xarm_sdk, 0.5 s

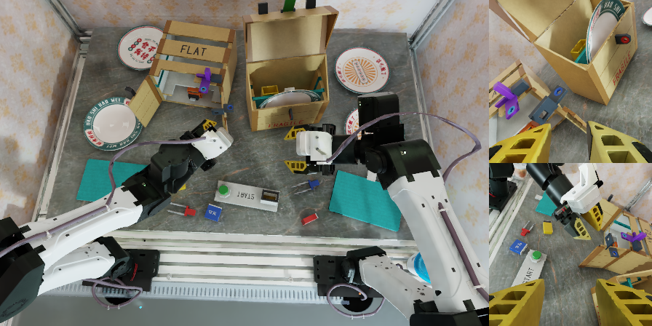R 236 -112 258, 13 88 -46, 95 3 32, 43. L 316 54 175, 81 -48 -32, -58 -68 -45, 30. Camera 10 -29 844, 32 2 -95, 3 -100 -1
right.set_servo_cartesian([235.8, -112.2, 258.3, 144.7, -55.9, 122.0])
right.set_gripper_position(390)
left.set_servo_cartesian([316.1, 53.7, 174.9, -125.4, -56.4, -90.2])
left.set_gripper_position(267)

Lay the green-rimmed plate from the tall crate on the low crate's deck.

right.set_servo_cartesian([235.7, -112.1, 258.4, 144.7, -55.9, 122.0])
right.set_gripper_position(381)
left.set_servo_cartesian([341.8, -6.7, 161.0, -147.0, -47.1, -81.4])
left.set_gripper_position(253)
